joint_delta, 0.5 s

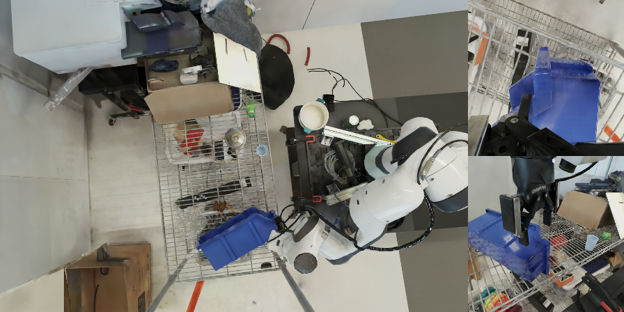R joints 7 14 25 -131 -24 139 24, 446 256 179, 4 -16 -99, -45 88 -16, 88. Camera 633 78 1524, 0 -9 -100, -100 4 0

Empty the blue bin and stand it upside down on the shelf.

R498529480504472525497501
